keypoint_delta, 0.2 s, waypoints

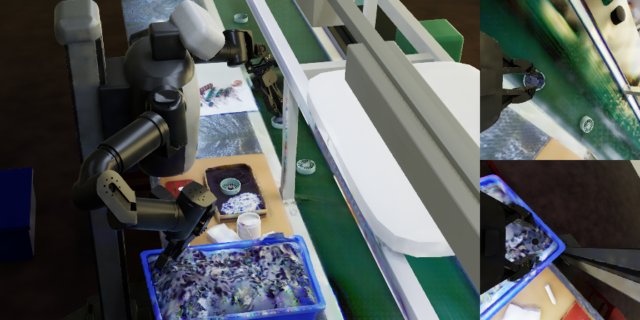R -205 1463 1656, -38 91 13, 49 8 87, 68. L 147 1503 2550, 41 87 -28, -57 0 -82, 23. Camera 1543, 0 56 83, 100 0 0

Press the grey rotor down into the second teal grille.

R500500500503500504498499496 L500506501513500519487500481
